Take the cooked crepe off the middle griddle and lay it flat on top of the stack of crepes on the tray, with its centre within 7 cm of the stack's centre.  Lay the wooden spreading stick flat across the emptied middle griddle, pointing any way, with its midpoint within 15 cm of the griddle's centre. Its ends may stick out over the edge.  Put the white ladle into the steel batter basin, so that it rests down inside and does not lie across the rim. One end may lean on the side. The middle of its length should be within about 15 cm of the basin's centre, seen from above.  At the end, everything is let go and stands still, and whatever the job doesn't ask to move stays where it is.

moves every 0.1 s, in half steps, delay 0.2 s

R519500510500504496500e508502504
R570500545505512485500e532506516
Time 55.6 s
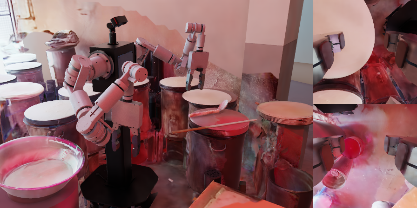C520 R460691587494600502590506457101e426636545 L573667781491600498412492454102e557625818

R629494589511520472500e560512531
R673478628517528464500e583512546
R694456661525530459500e596510558
R694432684532530458500e596508569
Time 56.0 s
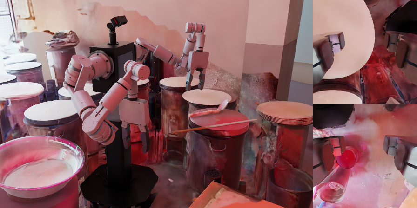C520 R484689603512599509582495443100e435638550 L573667781491600498412492454102e557625818

R670414689536528463500e593504572
R638406677538522469500e579502569
R597416648532514477500e559500557
R554446593521508488500e537498537
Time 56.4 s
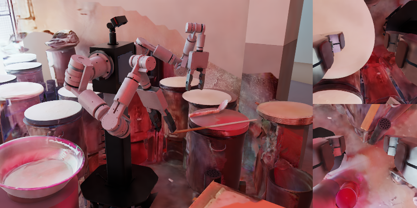C520 R521673640542587527565492424100e452639562 L573667781491600498412492454102e557625818

R519478540507502495500e516498515
R503496509
R501500504
R500500504
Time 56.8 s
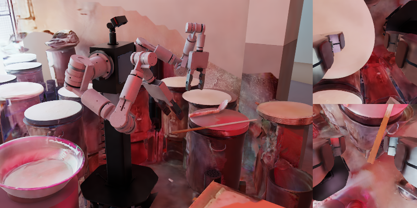C520 R528666651548582532562495422100e458639568 L573667781491600498412492454102e557625818

R500498504
R501498504
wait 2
R509502507502502499500e499506503
R535512521505508496500e496514508
R568522541509512490500e495526517
R592530558512516487500e495536527
R604536575515518484500e496542536
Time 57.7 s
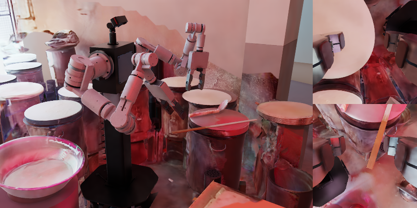C520 R536667655553578533557495418100e458642570 L573667781491600498412492454102e557625818

R607536588516516479500e494546541
R601534599515512477500e491548544
R584526612516506475500e489548547
R563518618516502475500e485548546
